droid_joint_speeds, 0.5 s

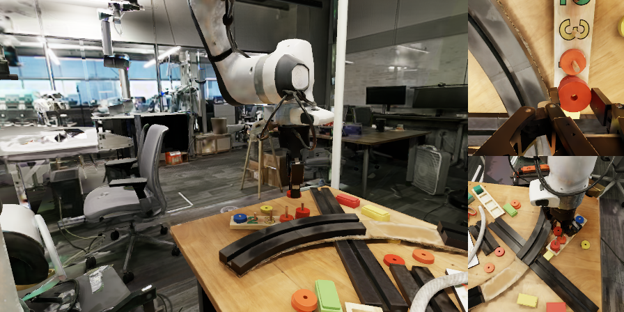R joints 12 20 -2 -120 -1 142 56, 581 93 103, 1 -1 -100, 72 70 0, 35. Camera 83 -277 338, 62 75 -23, 77 -64 -3

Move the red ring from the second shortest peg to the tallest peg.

[-0.04, 0.05, 0.00, 0.07, 0.00, -0.02, -0.04, 0.70]
